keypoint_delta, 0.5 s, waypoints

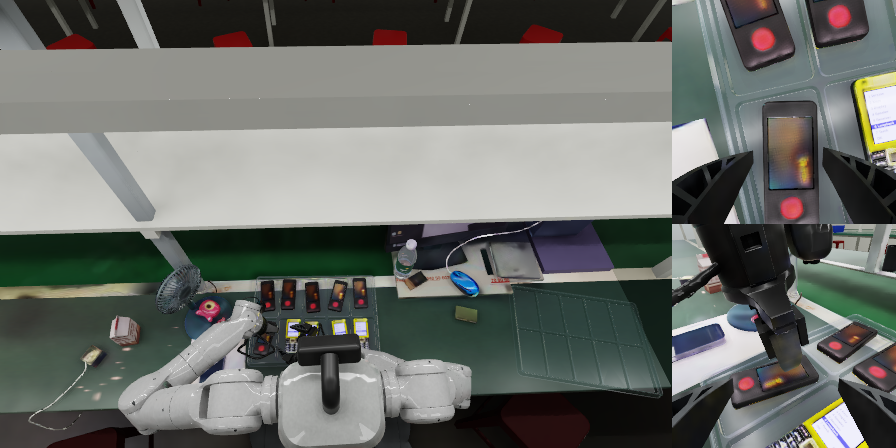R -162 1290 380, -81 39 45, 50 4 86, 79. L -255 1333 427, 5 98 19, 98 -1 -20, 64. Camera 1391, 1 83 56, 100 -1 0

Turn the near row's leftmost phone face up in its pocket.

R497503495495494487488486500 L508511509498503493497502490
